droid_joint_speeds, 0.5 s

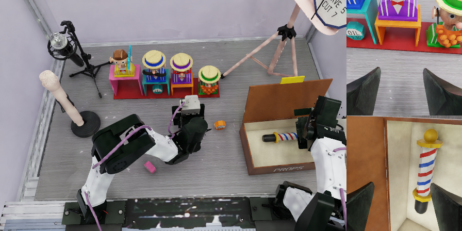R joints -21 57 35 -29 8 66, 252 -392 109, 53 -35 -78, -84 -11 -52, 77. L joints -60 118 53 52 -62 -13, 354 -11 84, 99 5 -13, 5 -100 1, 57. Camera -167 13 957, 49 3 -87, -2 -100 -4

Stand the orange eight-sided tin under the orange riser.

[0.00, 0.00, 0.00, 0.00, 0.00, 0.00, 0.11, -0.24, 0.26, 0.45, -0.13, -0.24, 0.03, 0.33]
